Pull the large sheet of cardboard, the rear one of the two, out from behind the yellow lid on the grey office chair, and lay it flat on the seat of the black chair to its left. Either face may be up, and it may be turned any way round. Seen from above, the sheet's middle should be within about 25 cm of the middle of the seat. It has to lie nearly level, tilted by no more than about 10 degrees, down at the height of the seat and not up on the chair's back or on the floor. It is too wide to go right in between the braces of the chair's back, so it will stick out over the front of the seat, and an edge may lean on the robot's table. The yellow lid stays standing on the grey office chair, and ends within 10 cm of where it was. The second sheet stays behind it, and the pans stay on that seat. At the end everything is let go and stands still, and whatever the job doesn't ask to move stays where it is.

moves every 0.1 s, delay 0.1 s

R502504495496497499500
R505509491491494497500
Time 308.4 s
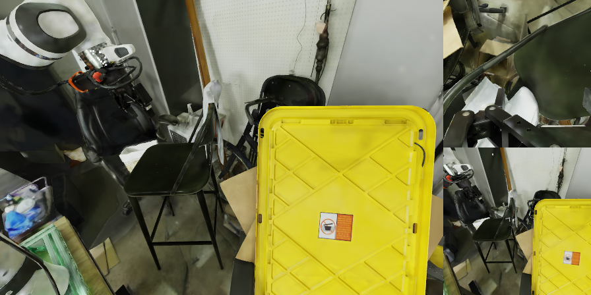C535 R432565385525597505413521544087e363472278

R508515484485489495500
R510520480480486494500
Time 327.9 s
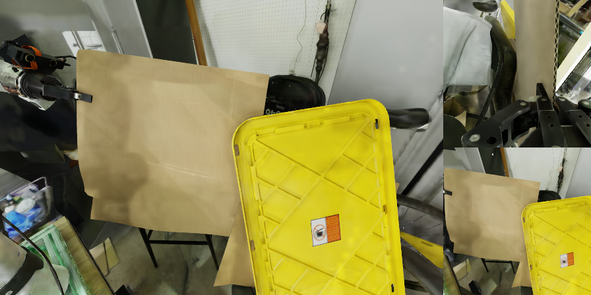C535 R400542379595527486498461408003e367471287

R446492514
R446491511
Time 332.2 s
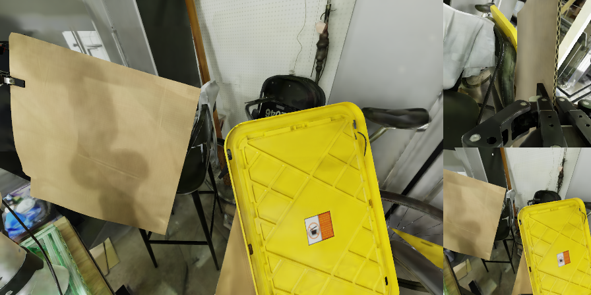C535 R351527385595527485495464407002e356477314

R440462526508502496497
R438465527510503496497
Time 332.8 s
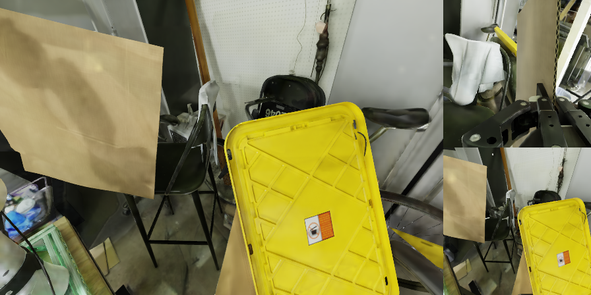C535 R329509393597522488493480402002e341489327

R457499516520501498497
R462508514523501497497
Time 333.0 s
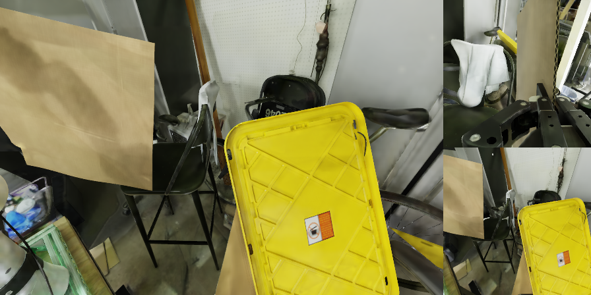C535 R323508395597521490492486401002e336493329

R465515511525500497497
R472523509527499497497
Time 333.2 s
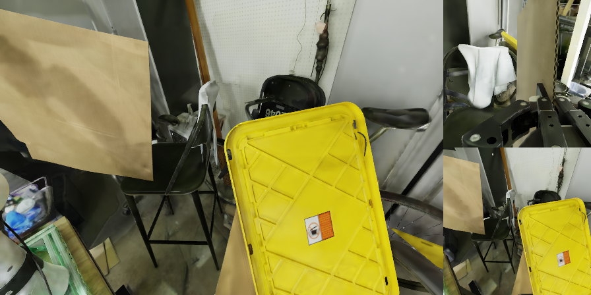C535 R318508396598520492492496400002e332497330

R477528508527498497497
R482533508528497498497
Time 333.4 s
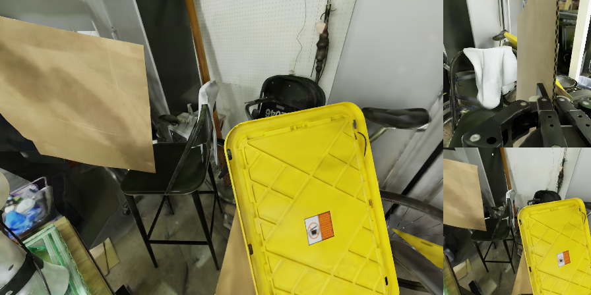C535 R315511397598519493492507401002e329499331

R486539508528495499497
R490546506528494499497
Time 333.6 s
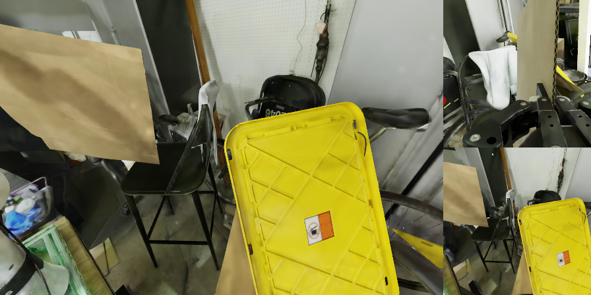C535 R313515397598519496492520402002e329500331

R494549504528493499497
R499551502527493498497
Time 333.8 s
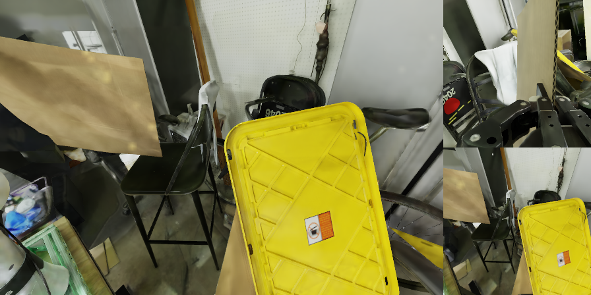C535 R311522398598518499493531405002e329500331

R503550501526493499497
R505538499520493499497
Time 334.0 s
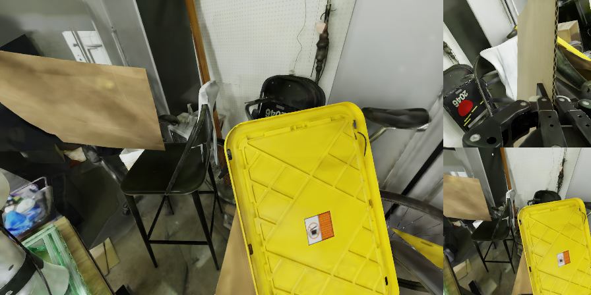C535 R310530398599517503495542410002e329500332

R507537498519493500497
R508539496520493501497
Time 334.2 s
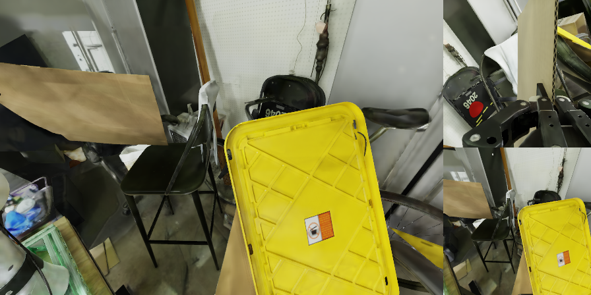C535 R310536398599515506498550414002e330500332

R508538496519493502497
R509541495519493502497
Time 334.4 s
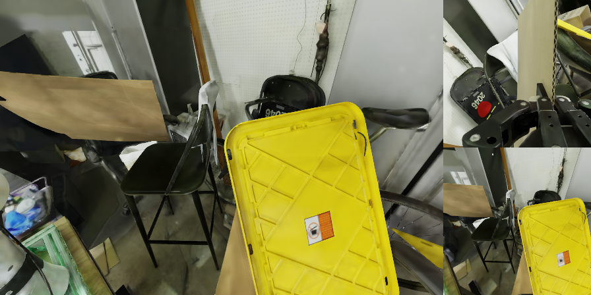C535 R311542398599514509499557418002e331499332

R510544495519493502497
R510544494519494502497
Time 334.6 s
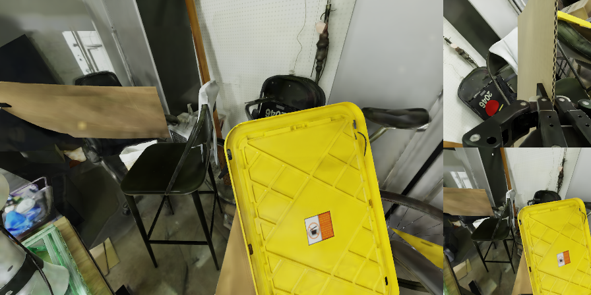C535 R311548397598513512501563422002e331499332

R511546493519494502497
R512548493519494502497
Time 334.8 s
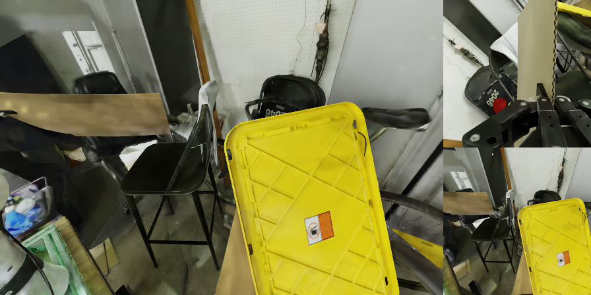C535 R312554397598512515503569428002e331499332

R512548494518494502497
R512550493517495502497
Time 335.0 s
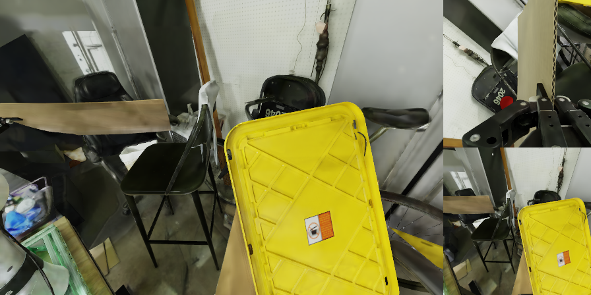C535 R314560396598510518504575434002e332499333

R512552493517495503497
R511552493516496503497
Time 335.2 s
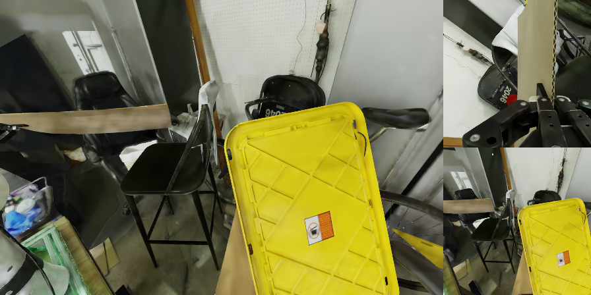C535 R315567395597509521506579439002e331500333

R510552493516496503497
R510553492516496503497
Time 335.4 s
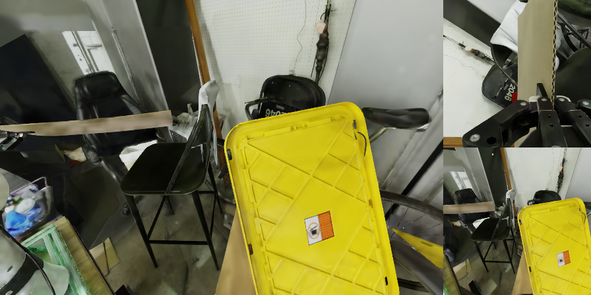C535 R317574394597508523506583445002e331501334

R509551492515496503497
R509551492515495503497
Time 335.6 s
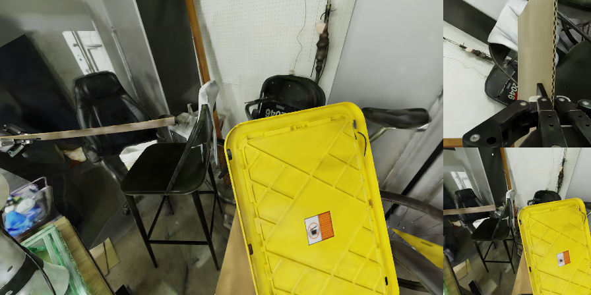C535 R319581393597507524506586450002e330503336

R509551492515495503497
R508550492515495502497
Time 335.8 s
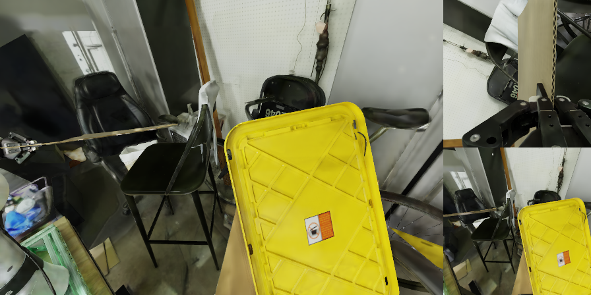C535 R320588392597507525506589455002e329505337

R508550492514495502497
R509551493514494502497
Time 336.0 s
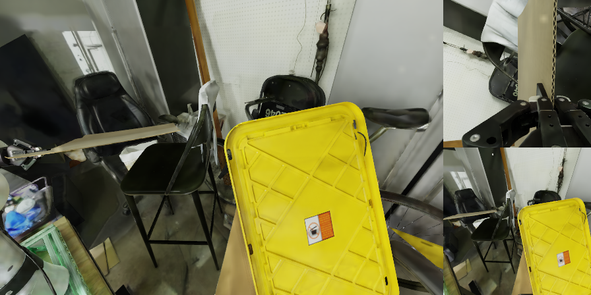C535 R322595391596506526505592460002e328508338

R508549494514494503497
R509549495514494503497
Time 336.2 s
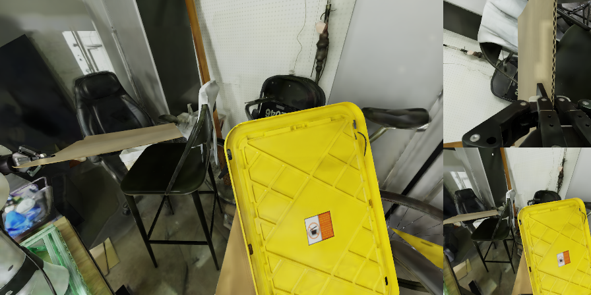C535 R323602390596505528505594465002e326511339

R510550494513494503497
R509547495513494503497
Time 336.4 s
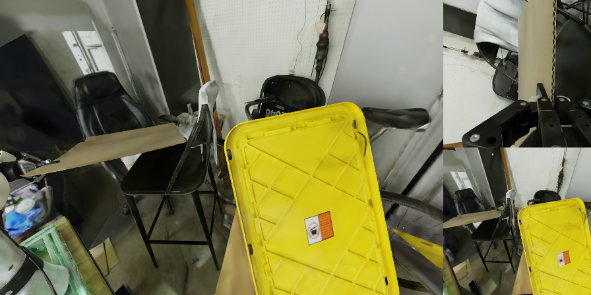C535 R325609389596504529505595470002e325514340

R509546494512494502497
R508542495511494502497
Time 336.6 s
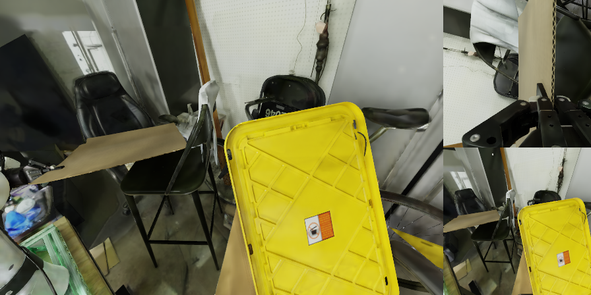C535 R327615388595503530505597475002e324518342

R507537495509495503497
R505530497508495503497
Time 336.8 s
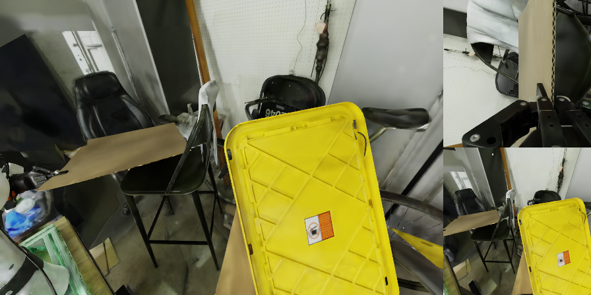C535 R328621387595502532505598479002e322521342

R504525498507496503497
R503521498506496503497
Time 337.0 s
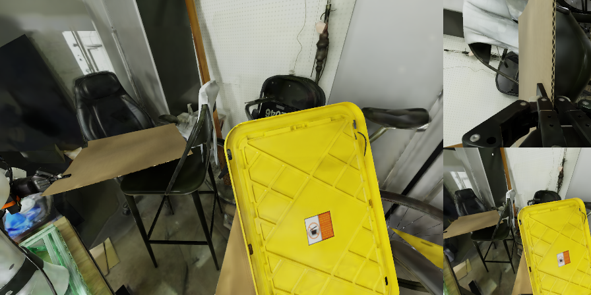C535 R330625386595502533505598481002e321523343

R502519498506496503497
R501518499505496502497
